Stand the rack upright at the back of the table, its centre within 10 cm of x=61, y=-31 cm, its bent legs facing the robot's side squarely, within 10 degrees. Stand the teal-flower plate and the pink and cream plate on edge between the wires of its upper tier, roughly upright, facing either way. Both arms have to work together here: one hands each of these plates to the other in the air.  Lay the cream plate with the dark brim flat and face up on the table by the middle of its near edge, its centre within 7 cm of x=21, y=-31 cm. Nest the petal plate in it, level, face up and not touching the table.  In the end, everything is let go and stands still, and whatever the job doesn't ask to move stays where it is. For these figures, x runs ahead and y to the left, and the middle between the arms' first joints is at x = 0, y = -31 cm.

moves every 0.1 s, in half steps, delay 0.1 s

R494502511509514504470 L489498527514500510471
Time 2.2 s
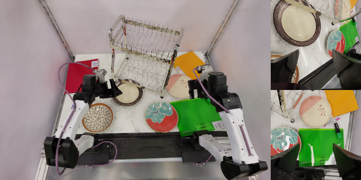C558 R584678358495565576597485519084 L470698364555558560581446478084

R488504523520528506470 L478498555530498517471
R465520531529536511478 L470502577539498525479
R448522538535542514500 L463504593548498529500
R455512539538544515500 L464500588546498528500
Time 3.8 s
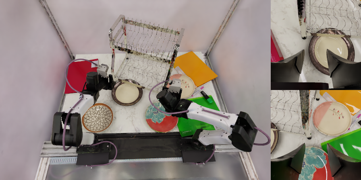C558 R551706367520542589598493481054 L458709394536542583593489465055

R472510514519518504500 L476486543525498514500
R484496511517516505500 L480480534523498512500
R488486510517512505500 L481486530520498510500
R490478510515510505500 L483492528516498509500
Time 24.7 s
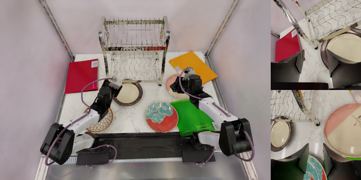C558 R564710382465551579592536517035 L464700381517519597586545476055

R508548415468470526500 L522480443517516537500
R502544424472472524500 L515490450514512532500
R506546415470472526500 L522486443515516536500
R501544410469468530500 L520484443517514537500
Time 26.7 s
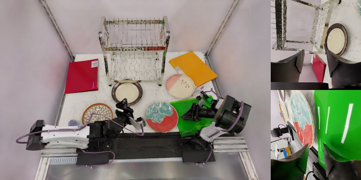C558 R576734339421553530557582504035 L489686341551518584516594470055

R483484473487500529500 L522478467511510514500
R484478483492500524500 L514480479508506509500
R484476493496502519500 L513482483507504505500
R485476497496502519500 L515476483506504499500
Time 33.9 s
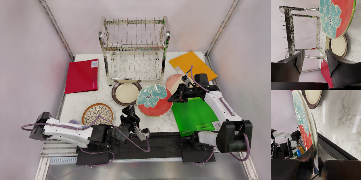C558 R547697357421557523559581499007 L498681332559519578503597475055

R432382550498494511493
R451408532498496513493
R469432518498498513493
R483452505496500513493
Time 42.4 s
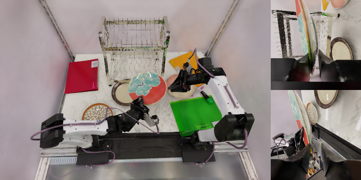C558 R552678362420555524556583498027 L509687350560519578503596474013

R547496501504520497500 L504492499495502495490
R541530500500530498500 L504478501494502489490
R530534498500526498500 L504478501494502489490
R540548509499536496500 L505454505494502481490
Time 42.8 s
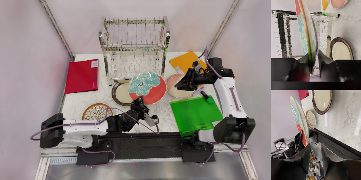C558 R559679362424555534557582493027 L509687350560519578504596473013

R545554522501542494500 L503430507495502474490
R540552519499538494500 L502432508495502476490
R543550522498540492500 L500416510496500470490
R542544527503540493500 L498410511496502468490
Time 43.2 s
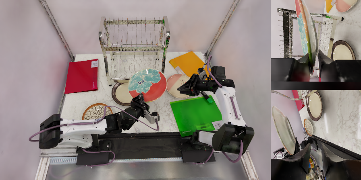C558 R564686363431557545557581485027 L510678351561513579515595473013

R543550524501540494500 L500414512494502469490
R547552524501542494500 L499406515493502465490
R548550525501544494500 L501400514493502463490
R548550525501542494500 L500404512493504463490
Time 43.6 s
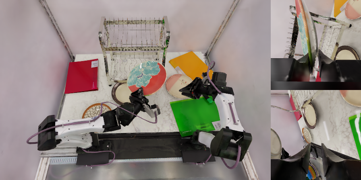C558 R569695365441558556556579476027 L509666354559504581530592473013

R552552525501546494500 L501402514493504463490
R556554526502548491500 L501402516492506461490
R552548525503544493500 L501412516491506465490
R554548526503546493500 L502412520491506463490
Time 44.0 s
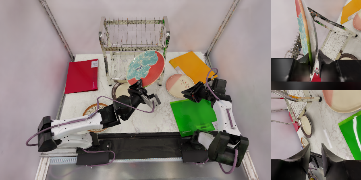C558 R575704366454560566552578465027 L508652358556494582548584474013

R559548529505548493500 L505416524489508465490
R556546526505546493500 L510430522490508469490
R558546528505548493500 L514432530488510470490
R563544529507550493500 L517436533486510468490
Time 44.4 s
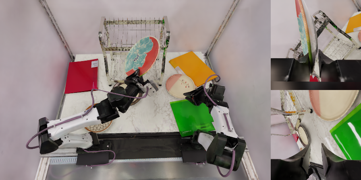C558 R581712368468561572547576456027 L505638362551485585564573475013

R558540528509546492500 L518444531486512472490
R560546525507548493500 L515442536486510468490
R560546525507548493500 L513440538485512466490
R556538524507544495500 L517450535486512470490
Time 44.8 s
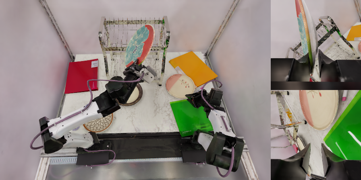C558 R587720369484561577541575449027 L504628369545481587576559474013

R546546516501540496500 L515450544484512468490
R538550509499534496500 L513452548481512467490
R531546504498528498500 L517460544483514473490
R521530502498520498500 L514462550480514471490
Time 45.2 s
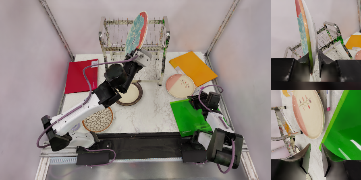C558 R591728369495563577534574442027 L502619378538478590586544474013

R513510506502512498500 L513468555478514470490
R509500506504508497500 L515474548481514473490
R507502505502506498500 L513478557478514470490
R506504501500506498500 L512484561476514470490
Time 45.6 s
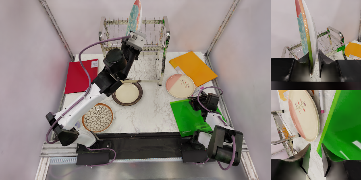C558 R592729370497563578533574441027 L500613387533479592592529474013

R506506501500508498500 L515484556476516472490
R506506501500508500500 L510484561478514472490
R506506501500508500500 L508484564480514471490
R504506499500506500500 L509480566482514471490
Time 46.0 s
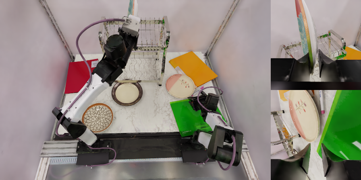C558 R592729370498563578533574441027 L499609398529482594595514474013

R504504499 L506486572486514472490
L506496576489514476490
L506502576492514479490
L510514575495514483490
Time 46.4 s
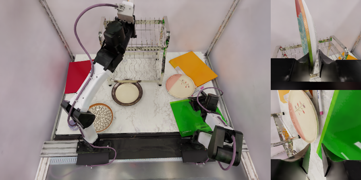C558 R592730370500563578532574440027 L496607412524483595597501475013

L513522567495514487490
L514524554498514490490
L515506536502514489490
L512492522504514491490
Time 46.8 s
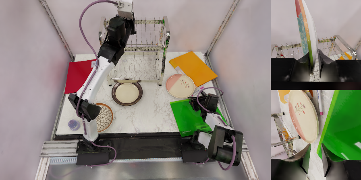C558 R592730370500563578531574440027 L496617424524489597597498476013

L507478513508512490490
L503470507510510490490
L502470508510508490490
L503472507510508490490
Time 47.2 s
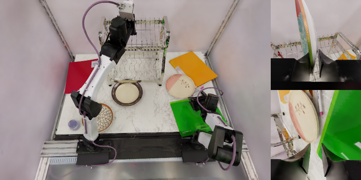C558 R592730370500563578531574440027 L496620427524491597597498475013

L504476509511508492490
L504478509509510492490
L504478509509508492490
L505478507509508492490
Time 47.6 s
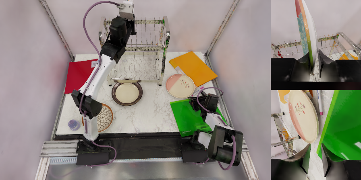C558 R592730370500563578531574440027 L496621429524491597597499476013

L507476505509510492490
L506470499510510490490
L506466497510510490490
L505464495510510490490
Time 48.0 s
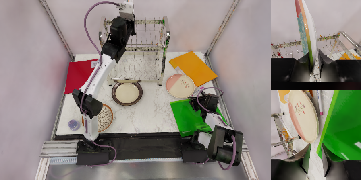C558 R592730370500563578531574440027 L496623430524491597597499476013

L505466495510510490490
L505468495509508492490
L505472493507506495490
L503480493505504495490
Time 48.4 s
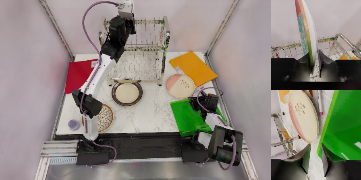C558 R592730370500563578531574440027 L497620430527488596596497473013

L501486496
L500496498
hold
hold
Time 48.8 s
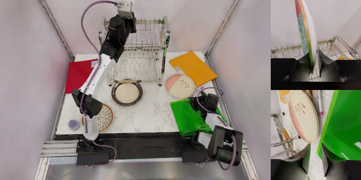C558 R592730370500563578531574440027 L497618430528486595596495471013

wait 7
R506506519504500499500 L495512497502498502490
R514510540507500497500 L495522493506500501490
R515516548509502496500 L495540493
R516508552511502496500 L492540489504500499490
R516494554515504495500 L491522487506498501490
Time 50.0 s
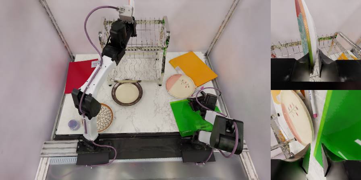C558 R593737371499567574530571436027 L498630431528490596596496472013

R517488558517506495500 L490504481511498502490
R505484566517504495500 L490492478513500504490
R494476574517500495500 L492494477513500506490
R489488561513498495500 L494500479512502508490
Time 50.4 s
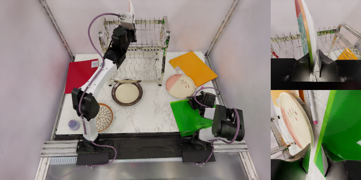C558 R593739377499564577531573439027 L497636431527491596596497473013

R495496546511500496500 L497508482508502511490
R500496533511502496500 L497508482506502509490
R504504520506502497491 L499508486503502507490
R504506511504502497491 L499508486501500506490
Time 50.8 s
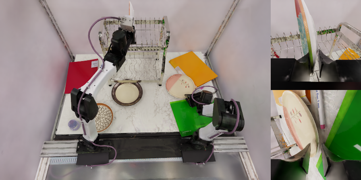C558 R591740381498562579532575442025 L497637430528489595596500472013

R503512506500502498494 L500506488499500506490
R503510504 L500508488497500507490
R502512502500500498495 L499508486497502507490
R502514498498500498495 L499508486497502507490
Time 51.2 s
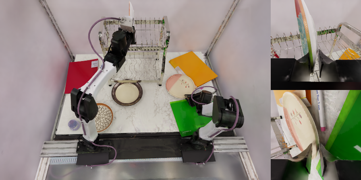C558 R592741383499561579531576443017 L497637430528488595596500472013

R501516494495500497492 L501508485497502507490
R502516491495500497495 L500506488497500507490
R502518489493500497487 L500506492
R504520487493500497488 L501504494
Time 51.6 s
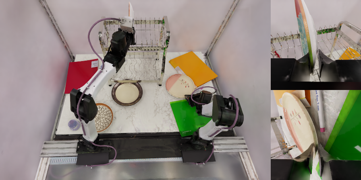C558 R592741383499560580531576443012 L496638430528490596596501472013

R504520487491500498489 L499502496
R503520485491500498490
R501520485491500498490
R499520486491500498490
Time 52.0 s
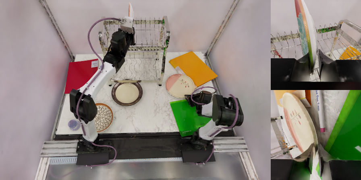C558 R592741383499560580531576443011 L496638429528490595596502472013

R499520486491500498490
R501520485491500498490
R504520487491500498490
R502520487491500498490
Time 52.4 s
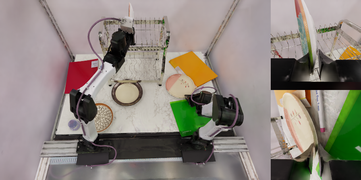C558 R592741383499560580531576443011 L496638429528490595596502472013

R499520486491500498490
R499520486489500498490
R501520485489500498490
R503520485489500498490
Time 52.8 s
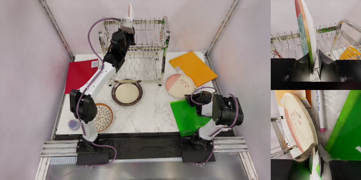C558 R592741383499560580531577444011 L496638429528490595596502472013

R503518485489500498490
R502516487491500498490
R500516488491500498490
R500516488491500498490
R502516487491500498490
R504516487491500498490
R504516487491500498490
R502516487491500498490
R500516488491500498490
R500516488491500498490
R502516487491500498490
R501516473482500499490 L500500500500500500526
R499518462474500501490 L500500500500500500526
R494494458472498503490 L498494500504500497524
R490470459476496503490 L504514509498500498500
R487442466484492501490 L504550501490500502500
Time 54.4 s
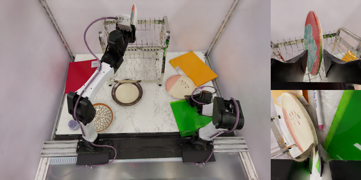C558 R591740379497567575530572437011 L494627426527480594596501473038

R485418476494488501490 L501574485483500505500
R487412494504488499490 L498580478481500506500
R480402492513484502490 L493580465481500510500
R471394487521480504490 L497584464482500512500
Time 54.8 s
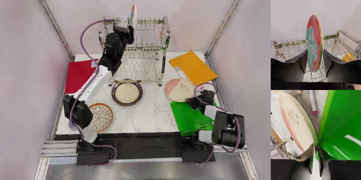C558 R590735371496575566533564430010 L490625420525477594597501474039

R468390484526478507490 L507602470479502516500
R457386480532474510491 L512614469476506523517
R451388477537472511492 L516620466475508529517
R444384482543470514492 L516624466474510534512
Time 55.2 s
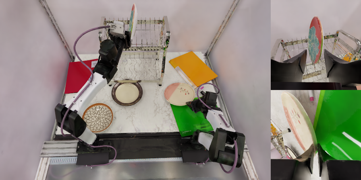C558 R587730360493578563539560430009 L487626410525476594597505475054

R436370494550468515492 L516622458477510539500
R429354510554466518492 L515624452476510545500
R441364530552472516492 L521626473475510539500
R440358538554472518492 L523628479473510542500
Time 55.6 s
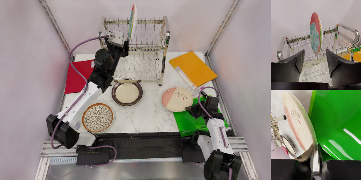C558 R582727350486577562545560434009 L484626398529476593595516474055

R453360554554478518492 L527628505470508534500
R461360564558482515492 L534634518467508531500
R467362573560486515492 L538628527466508525500
R470366575560486515492 L538626529465508521500
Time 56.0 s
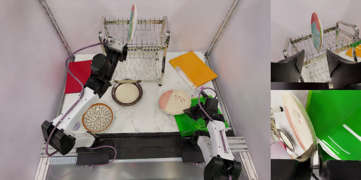C558 R579726348482579559547559435009 L482626395530475592594522475055

R472368577560488515492 L538626529465508521500
R474368576562488515492 L538626529465508519500
R474374576560488515492 L536618530467508519500
R455370562552482515492 L520602498474506525500
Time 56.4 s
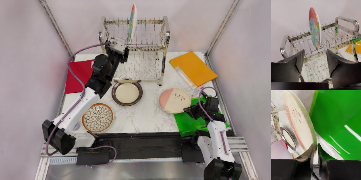C558 R578720350480574565547565440009 L485634396532483593593525472055

R439376544541476512492 L501576461486504531500
R434388529532472510492 L484542436496504531500
R430402519524470508492 L470502420508504531500
R430416516516470507492 L464480419515502528500
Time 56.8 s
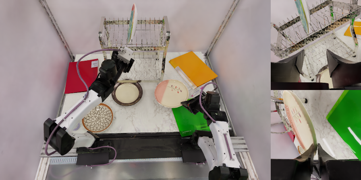C558 R570705352469565570551573455009 L486648390538498592586536465055

R426420516511468506492 L466488421516500530500
R426418526509468504492 L472506426513500534500
R427422532509472502492 L473514432511498537500
R428422536509472502492 L470514437511498537500
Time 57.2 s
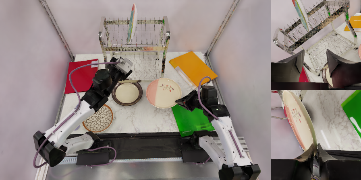C558 R558696351455567560559572463009 L484648377544497590578550464055

R426422539509472504492 L471514436513498536500
R426418539509472504492 L471516436513498536500
R430422538511474506492 L475516442513496534500
R428424540514474508492 L476522439513496538500
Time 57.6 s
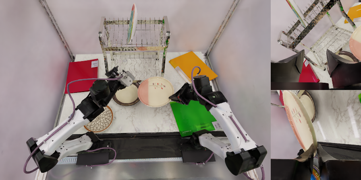C558 R548687354448570549565570469009 L483650366548499588567565464055

R431426542514476508492 L478528437516496542500
R448442538514482510492 L483536432519498545500
R464456535516490509492 L485538434519498547500
R481472526518494509492 L491536441521496545500
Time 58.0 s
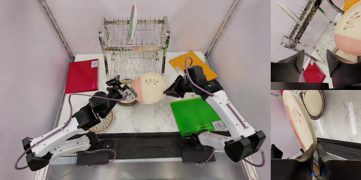C558 R541680357444571544567569473009 L485656354555502584550579465055

R484476523518494509492 L496536446522496543500
R482474524518494509492 L503544453522496543500
R483474526518494511492 L506544456524496540500
R483474526518496511492 L509540464523496534500
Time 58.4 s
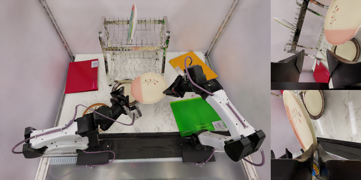C558 R541681356445571543567569473009 L489665343560508579526592470055

R483474526518494511492 L509530474521494526500
R483474526518496511492 L507522482518494519500
R482474524518496509492 L501508494512492510500
R486476523516496509492 L501508496510492508500
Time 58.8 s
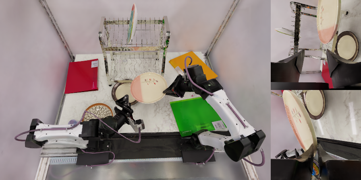C558 R540680357443569544566570475009 L493671338562511578511597478055

R487482519514498508492 L502504498507494505500
R490486514509498504492 L504508497505496503500
R496492511507500503492 L504508497503496504500
R499498506 L502506500
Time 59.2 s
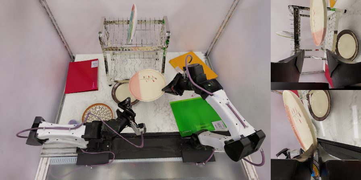C558 R539677359440565547565574480009 L494674337562512577506598480055

L502504498502496502500
L502506498
R502504500 L502504498504496501500
R502504500 L500502500
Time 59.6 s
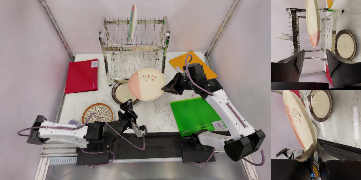C558 R539677360440564548564574481009 L496677335563514576501598480055

R502504500 L495496505504494497500
R502504500 L493490505501494494500
R502504500 L491488506501494494500
R502504498 L491488506501492494500
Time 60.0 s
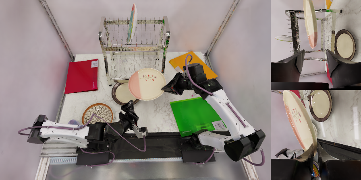C558 R539677360440564548564574481009 L497678335563515576499598481055

R502504500 L491488506501492494500
R502504500 L493488505501494494500
R502504500 L495490505501496494500
R502504500 L496492503
R502504500 L498494502
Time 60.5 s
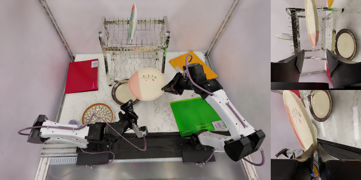C558 R539677360440564548564574481009 L496677336561513578502598482055

R502504500
R502504500
R502504500
hold
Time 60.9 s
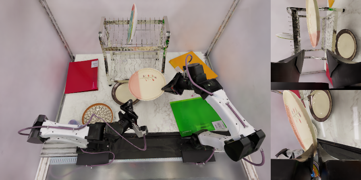C558 R539677360440564548564574481009 L496676336561512578503598482055

R502504498 L522494518507504493500
L546488538514508487500
L546490536514508487500
L550500539513508493500
L552508537509510496500
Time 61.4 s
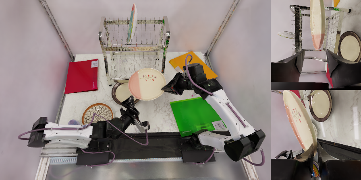C558 R539677360440565548564574481009 L500677342560507579506599487055

L539502531507508495500
L535504536506506497500
L538504527504508497500
L536504528504508497500
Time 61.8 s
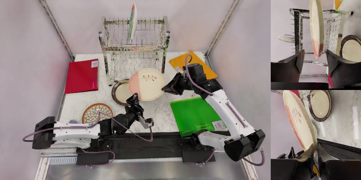C558 R539678360440565547565574480009 L504678347561504579507599489055

L534506526502506498500
L529498523502506498500
L525494522
L524490520
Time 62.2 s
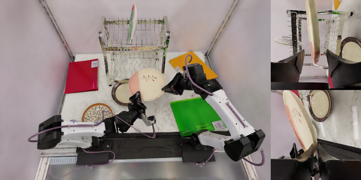C558 R539678360441565547565574480009 L506681351560506579505599489055

L524488518501504496500
L524484518
L521482514
L516482511501502496492
